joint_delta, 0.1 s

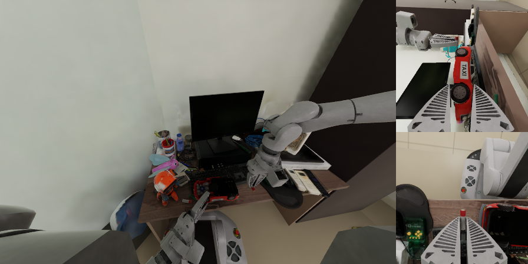R joints 56 -69 -147 -131 -30 35 56, 203 -243 123, 6 0 -100, -14 99 0, 12. L joints 49 54 117 -118 40 52 56, 156 -14 86, 79 -62 -2, -3 -1 -100, 52. Base. Camera -117 25 645, 84 0 -55, -1 -100 -1

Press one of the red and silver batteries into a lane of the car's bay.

R500500498500500499500488 L519497491516504498506461 B500500500
